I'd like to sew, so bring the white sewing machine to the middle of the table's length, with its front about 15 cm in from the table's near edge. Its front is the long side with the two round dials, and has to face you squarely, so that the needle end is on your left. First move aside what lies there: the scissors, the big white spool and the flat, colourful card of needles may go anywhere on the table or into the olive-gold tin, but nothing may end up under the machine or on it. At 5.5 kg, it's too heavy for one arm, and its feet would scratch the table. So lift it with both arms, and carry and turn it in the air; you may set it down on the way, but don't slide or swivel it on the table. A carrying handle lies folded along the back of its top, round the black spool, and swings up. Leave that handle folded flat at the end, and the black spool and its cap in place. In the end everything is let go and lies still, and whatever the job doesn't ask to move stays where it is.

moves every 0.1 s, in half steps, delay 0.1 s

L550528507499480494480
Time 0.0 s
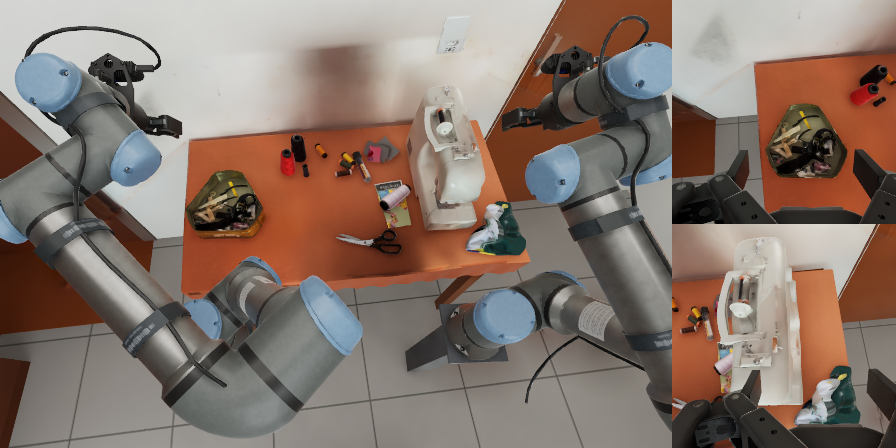C564 R610655387498588548600500503088 L405653382497588548600502502088

L597556512495458489480
L639580518493442485481
L635578517493442485495
L635580517494442483500
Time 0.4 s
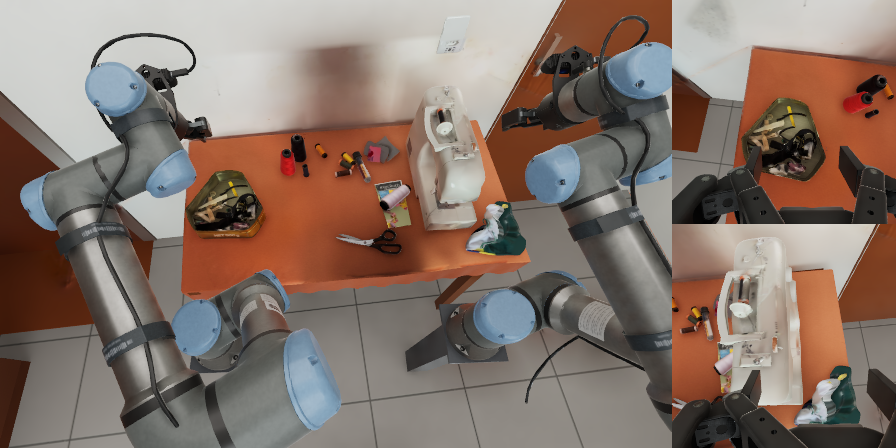C564 R610655387498588548600500503088 L422662384491589544596496527068

L635580517494442483500
L637580517493442485500
L637580517493442485500
L637580517493442485500
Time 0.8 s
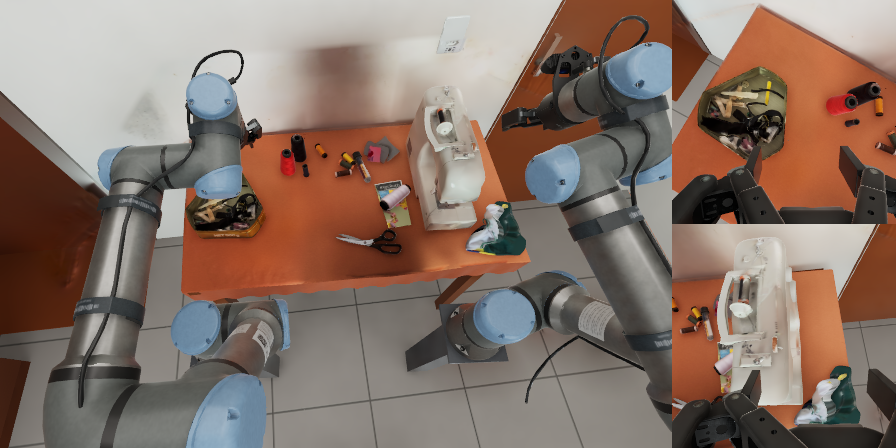C564 R610655387498588548600500503088 L446677387486592537579489560068

L635578519493442485500
L637580519493442485500
L637578517493442485500
L639580516493442485500
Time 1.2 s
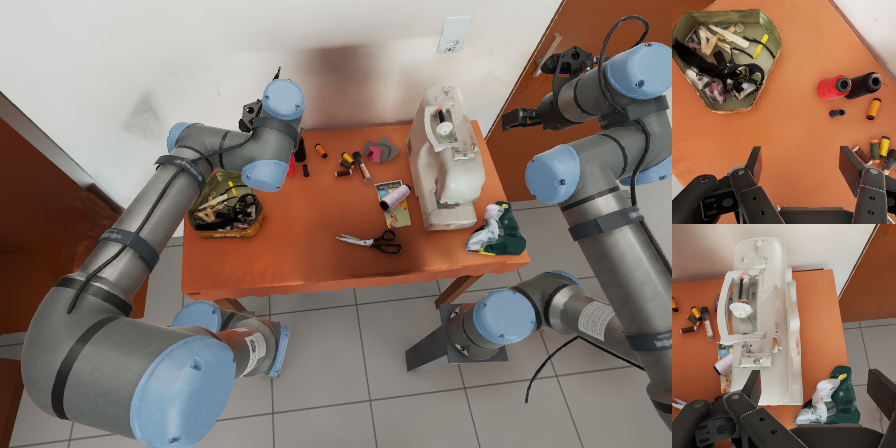C564 R610655387498588548600500503088 L471691391483595527552486584068

L637578517493442485500
L637580517493442485500
L637580517493442485500
L639580516493442485500
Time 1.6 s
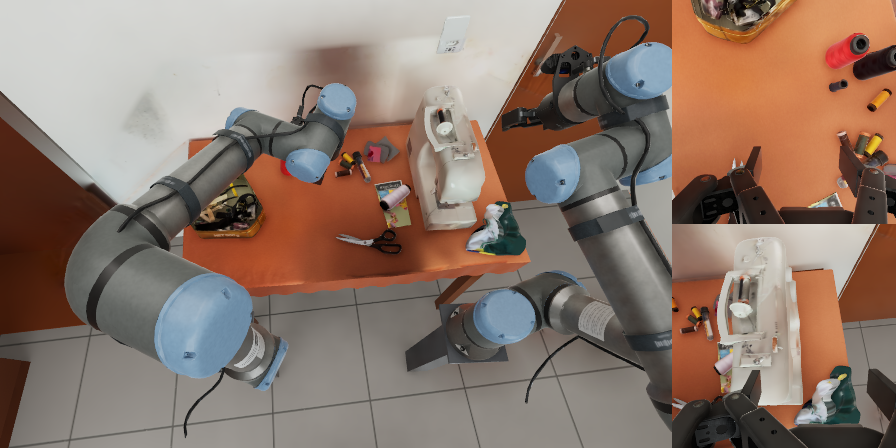C564 R610655387498588548600500503088 L495705394484597517516486598068

L639580518493442485500
L639580518493442485500
L639580518495444485500
L639580516496444483500
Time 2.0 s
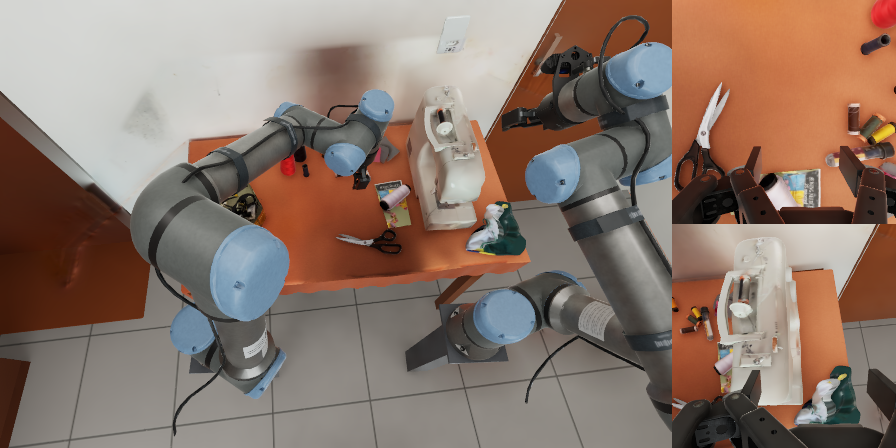C564 R610655387498588548600500503088 L520719397488599508479490597068

L639580516494442483500
L639582518494442483500
L639580518493442485500
L587552511497464492500
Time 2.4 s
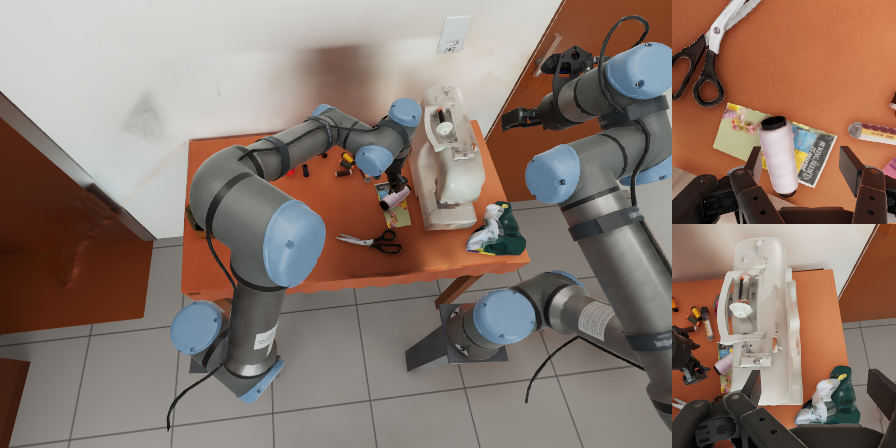C564 R610655387498588548600500503088 L545733400497600502445497584068

L540524504496484496500
hold
hold
hold
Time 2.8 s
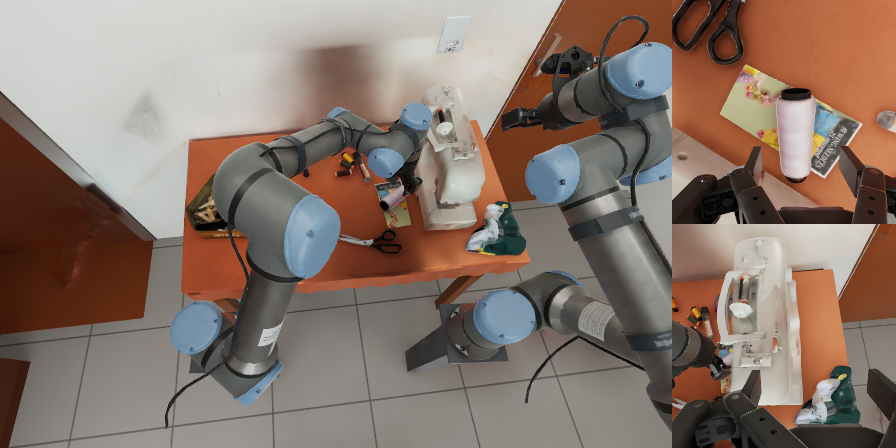C564 R610655387498588548600500503088 L553738400500600500436500577068

hold
L506534503
L512568505
L510594503
L504592498
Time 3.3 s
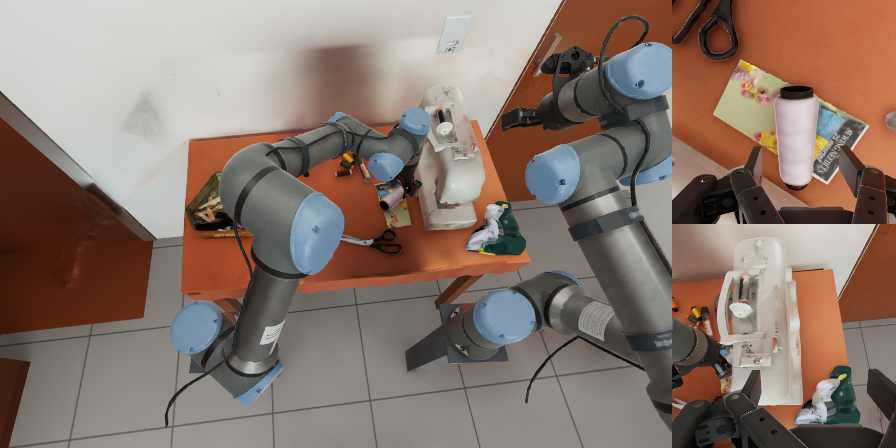C564 R610655387498588548600500503088 L554745401500600500436500577068

L500564496
L500536498
L500512498500500500460
L500508498500500500460
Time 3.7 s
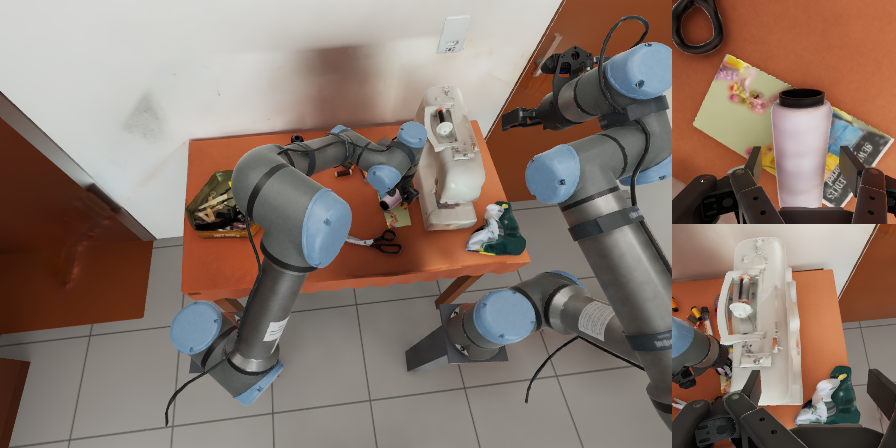C564 R610655387498588548600500503088 L554755401500600500436500577068

L500506498500500500460
L500502498500500500460
L500502498500500500460
L500502498500500500460
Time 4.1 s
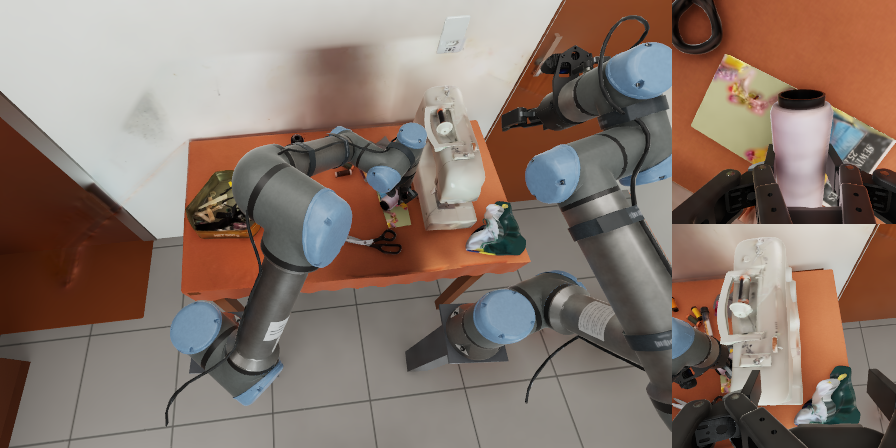C564 R610655387498588548600500503088 L554756401500600500436500577042

L500502498500500500460
hold
L500470498
L500438498
L498414498
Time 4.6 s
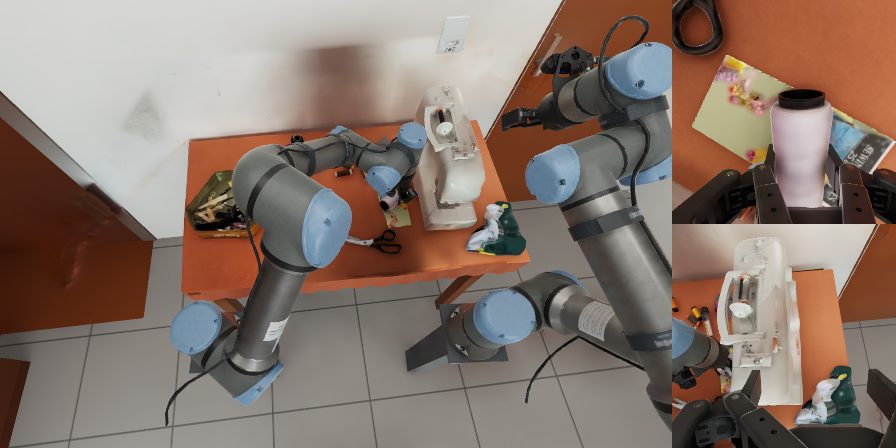C564 R610655387498588548600500503088 L554754401500600500436500577042

L494412497
L456440482
L421460470
L384486454
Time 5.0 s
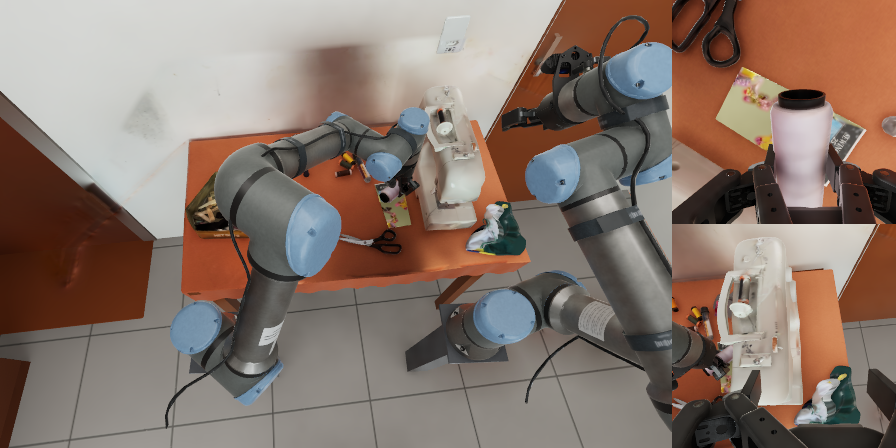C564 R610655387498588548600500503088 L550741399500600500436500577042

L376490454
L368496449
L370496451
L370496449
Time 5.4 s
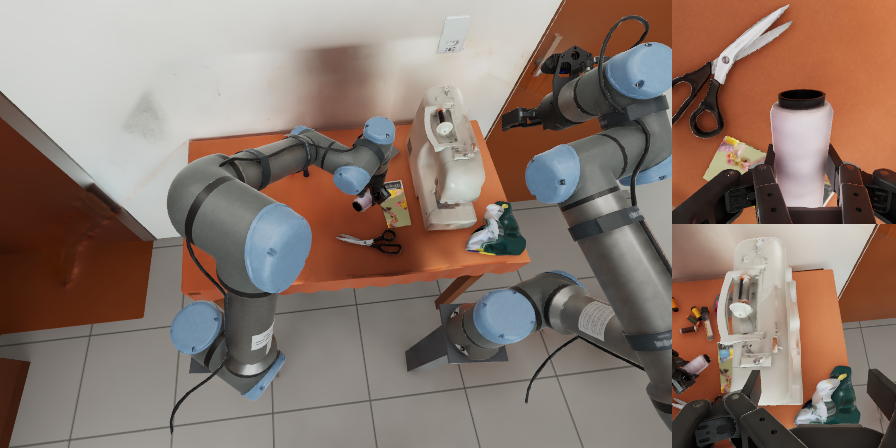C564 R610655387498588548600500503088 L531740391500600500436500577042

L372496449
L370496449
L370496449
L370496449
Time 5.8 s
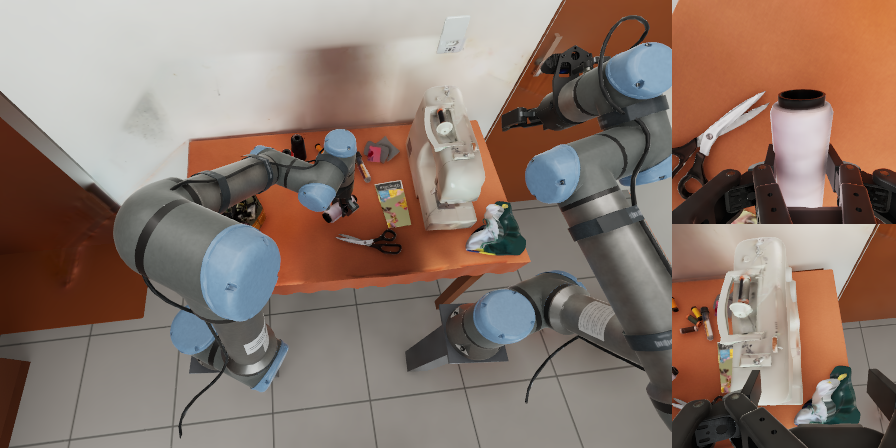C564 R610655387498588548600500503088 L504740381500600500436500577042

L370496449
L370496449
L370498449
L370498449
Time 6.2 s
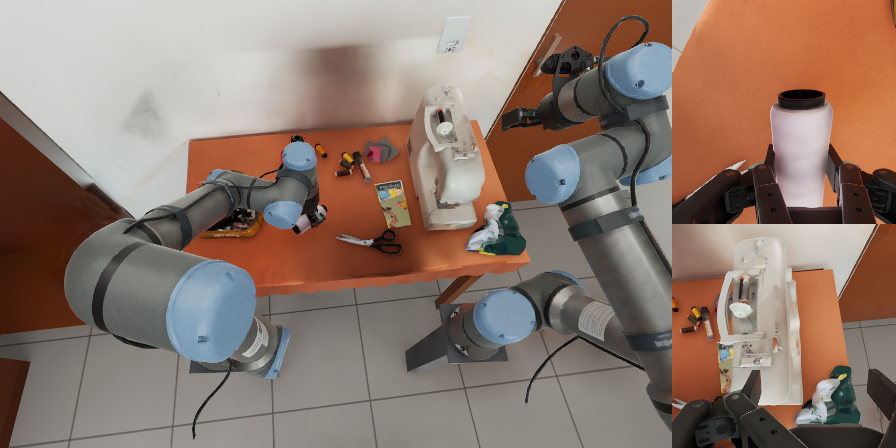C564 R610655387498588548600500503088 L481740372500600500436500577042

L368498449
L368498449
L368498449
L370498449
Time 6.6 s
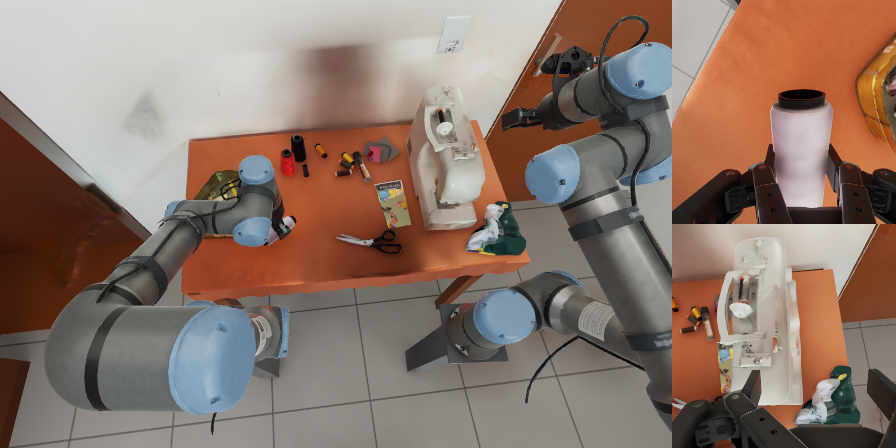C564 R610655387498588548600500503088 L460739363500600500436500577042

L370498449
L371500447
L372502449
L407524463
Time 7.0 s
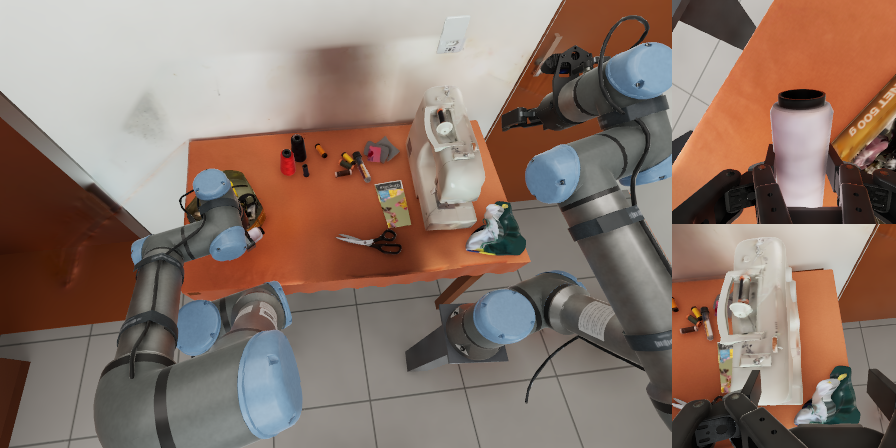C564 R610655387498588548600500503088 L434739353500600500436500577042

L442546476
L481568490
L490576495
L500566500
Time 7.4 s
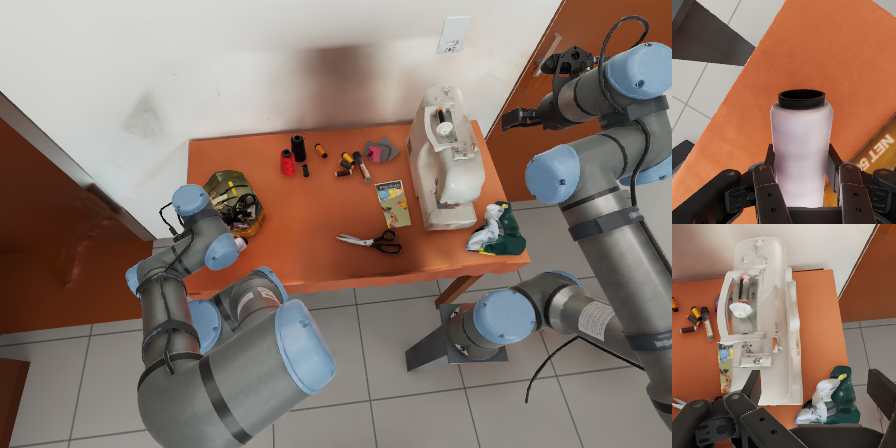C564 R610655387498588548600500503088 L424748349500600500436500577042

L500548500
L500522500500500500526
L502510498500500500526
L502500500500500500526
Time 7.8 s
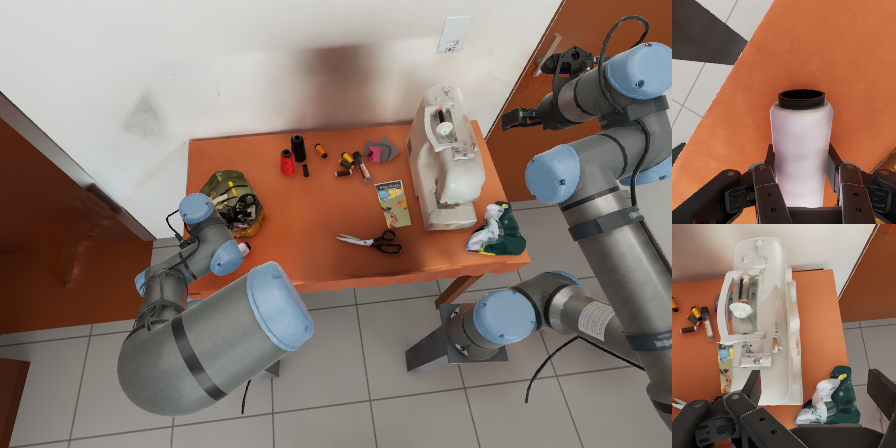C564 R610655387498588548600500503088 L424755349500600500436500577045

L500500500500500500521
L500500500500500500508
hold
hold
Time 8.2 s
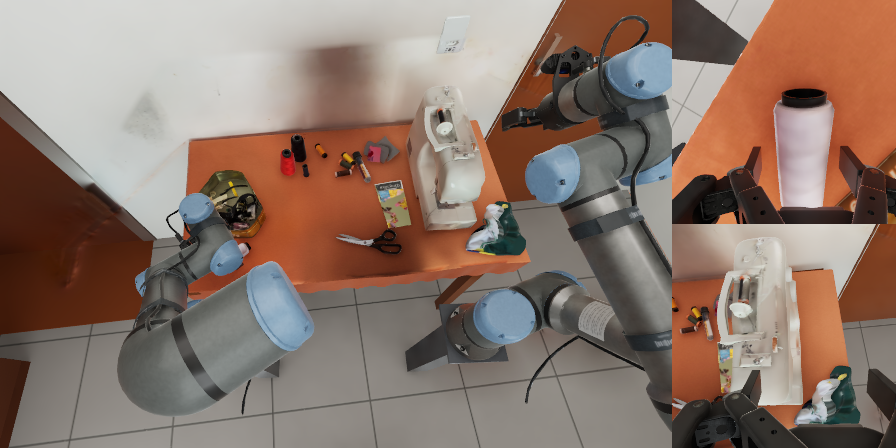C564 R610655387498588548600500503088 L424755349500600500436500577068

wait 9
L500458500
L500418500
L512392505502502502482
L526406505500506502482
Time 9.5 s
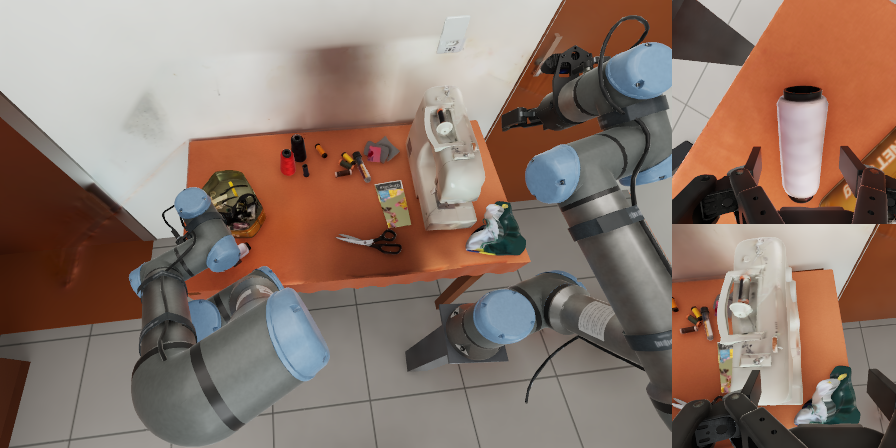C564 R610655387498588548600500503088 L424747349500600500436500577068

L569442509500514500482
L601470512500520500500
L637498515500524500500
L645504518500526500500
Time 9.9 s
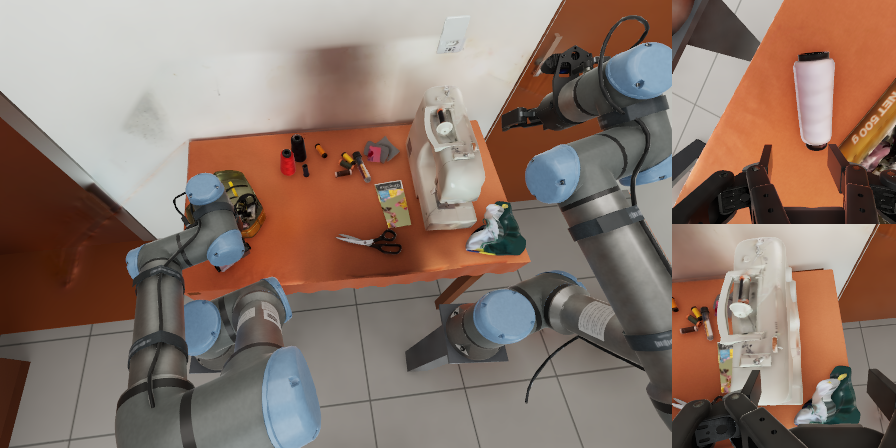C564 R610655387498588548600500503088 L437737350500600500443500582050

L651510517500528500500
L651510517500528500500
L651510517500528500500
L649510519500528500500
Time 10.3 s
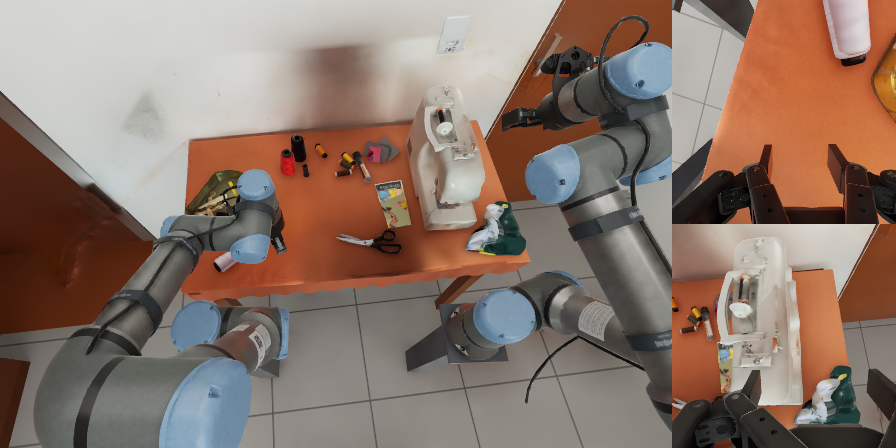C564 R610655387498588548600500503088 L464739353500600500458500591050

L649510517500528500500
L651510517500526500500
L651510517500526500500
L651510517500528500500
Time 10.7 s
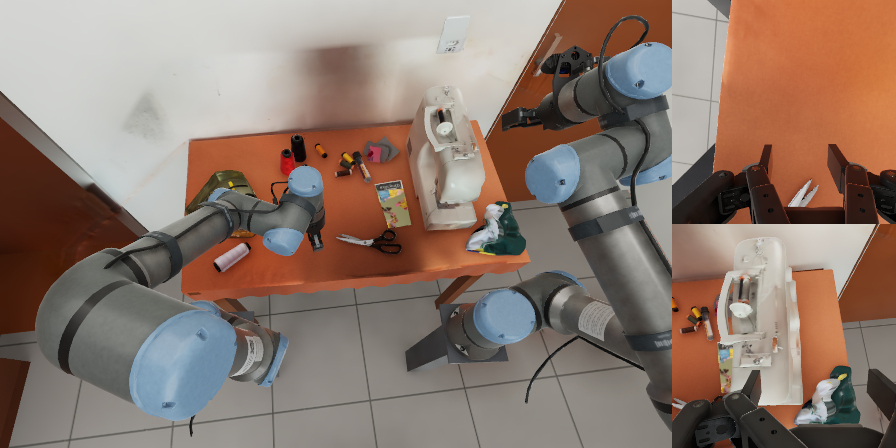C564 R610655387498588548600500503088 L487740356500600500472500596050

L649510517500528500500
L651510517500528500500
L651510519500528500500
L651510517500528500500
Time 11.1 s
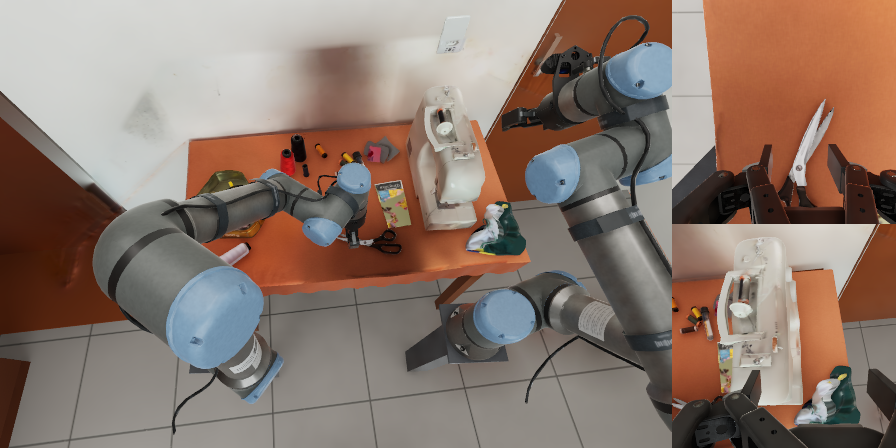C564 R610655387498588548600500503088 L518742360500600500491500600050

L595508511500518500500
L542506504500508500500
hold
hold
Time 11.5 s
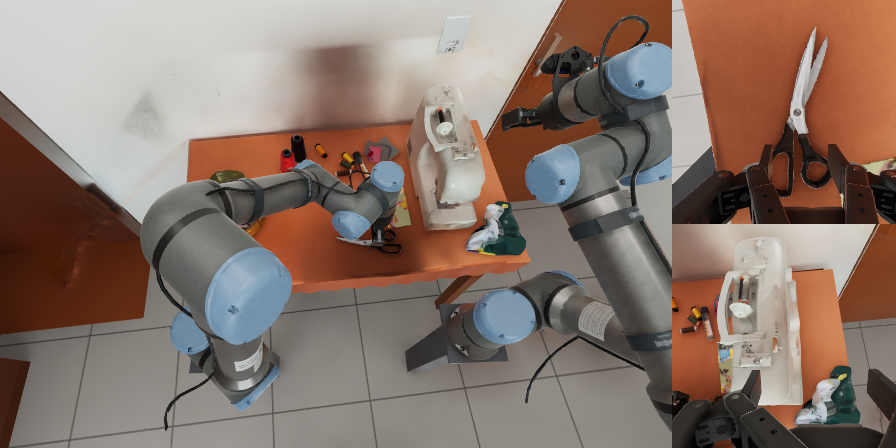C564 R610655387498588548600500503088 L533743361500600500502500600050

hold
L488528499
L478556500
L478576498
L488574501500498500500
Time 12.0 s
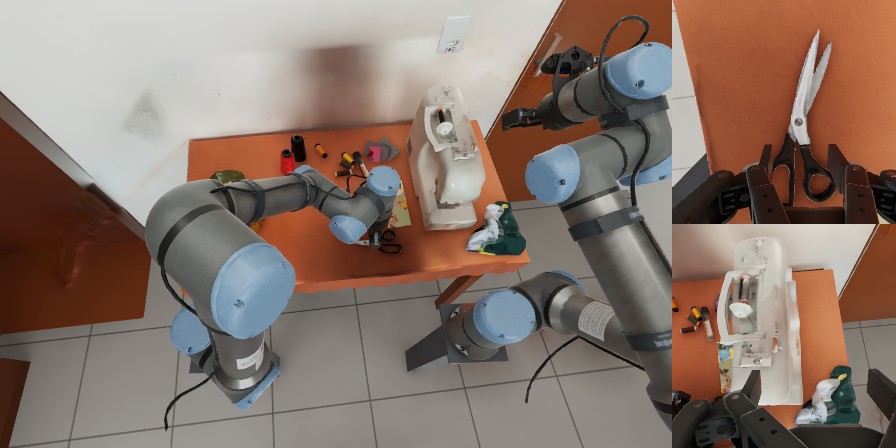C564 R610655387498588548600500503088 L531749361500600500502500600050

L496552500
L498532500
L500510500498500500460
L500508500498500500460
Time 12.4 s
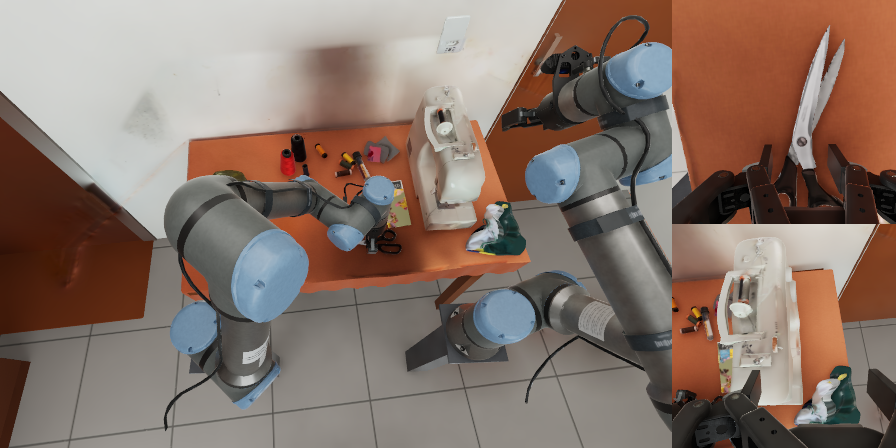C564 R610655387498588548600500503088 L530758361500600500501500600050

L500502500500500500460
L500502500500500500466
L500500500500500500473
L500500500500500500473
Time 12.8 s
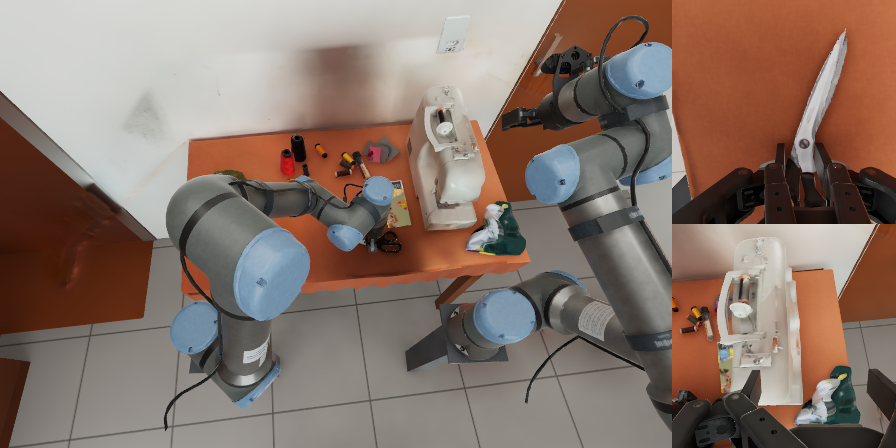C564 R610655387498588548600500503088 L530758361500600500501500600028

L500500500500500500473
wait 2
L498472500
L494442499
L457438490500498500490
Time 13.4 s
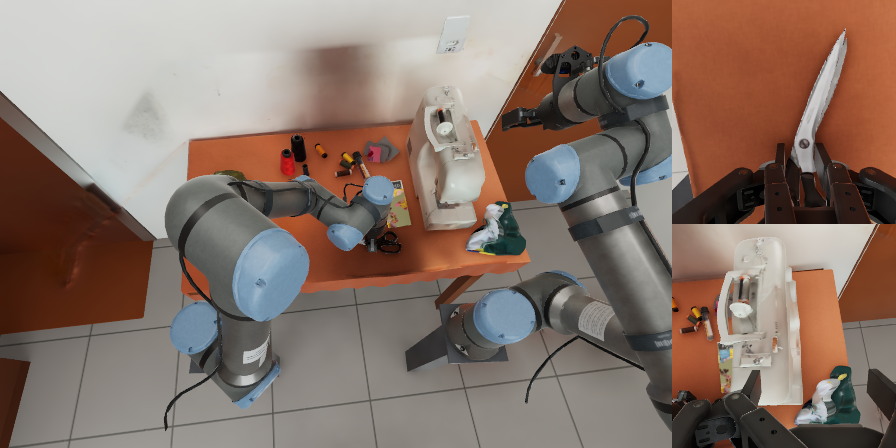C564 R610655387498588548600500503088 L530756361500600500501500600028

L421460482
L382484472500496500490
L374490472502496500490
L364494469502494500490
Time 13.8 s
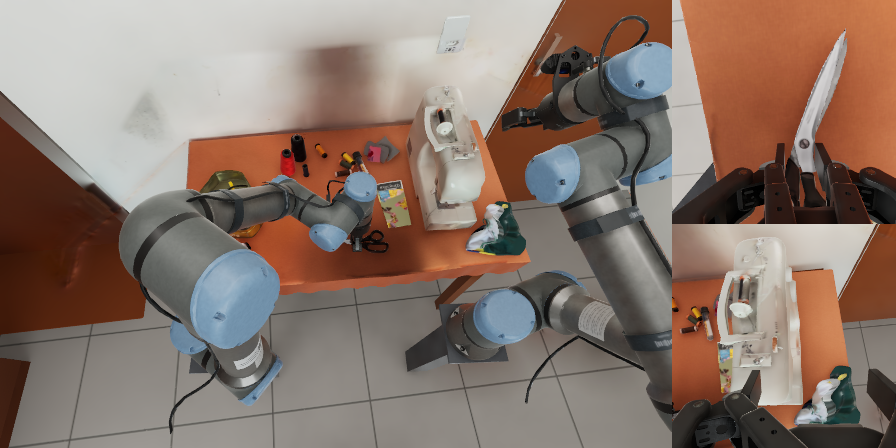C564 R610655387498588548600500503088 L515750357500600499499501600028

L366496469502494500490
L366496469500494498490
L366496469
L368496469500496500490
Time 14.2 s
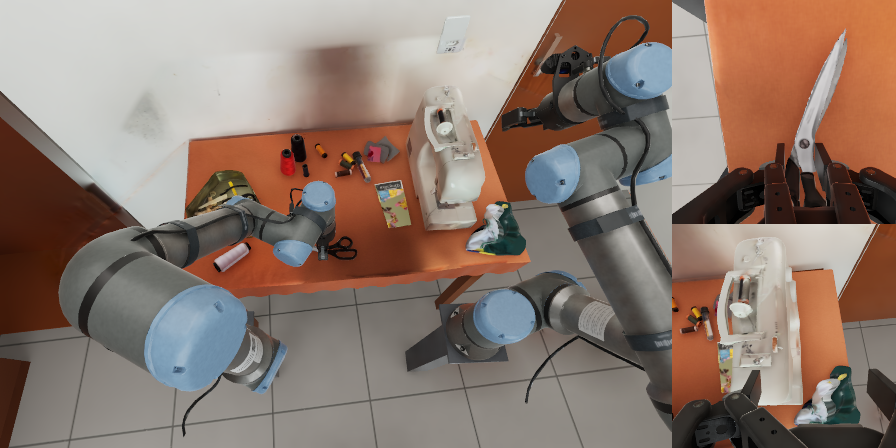C564 R610655387498588548600500503088 L491749351500600500496500600028

L370498469502494500490
L406520477
L439542486
L480550496
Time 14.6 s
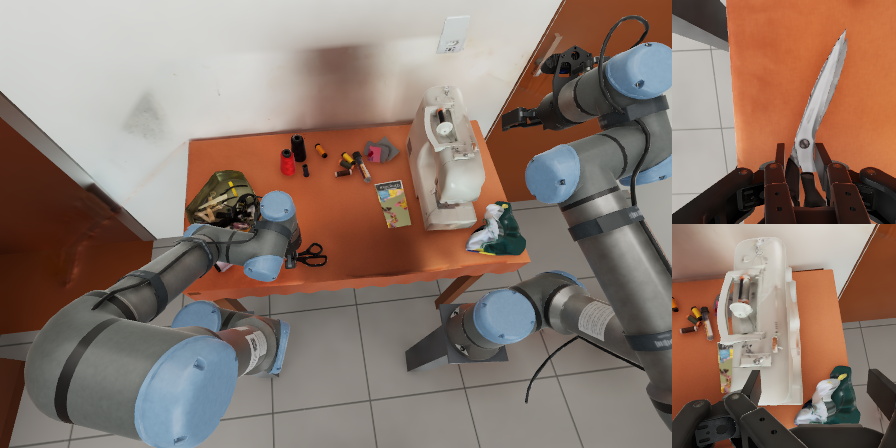C564 R610655387498588548600500503088 L471749346500600500493500600028

L490542499
L500522502500500500522
L500510500500500500522
L500500500500500500522
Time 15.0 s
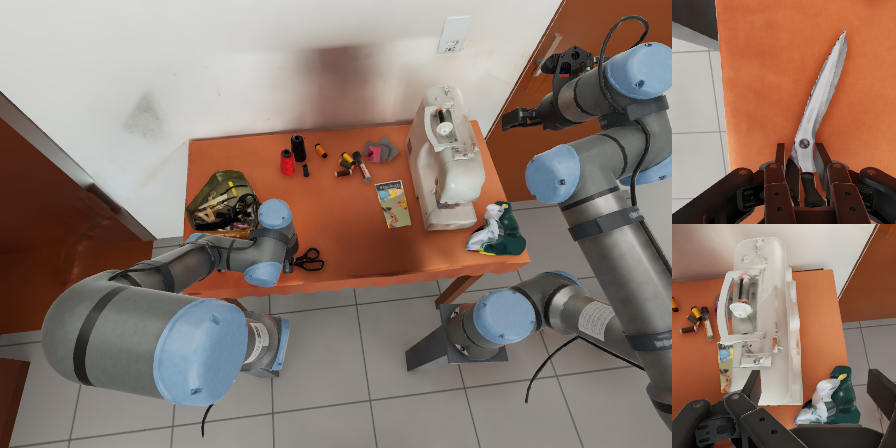C564 R610655387498588548600500503088 L469757346500600500493500600031

L500500500500500500516
hold
hold
hold
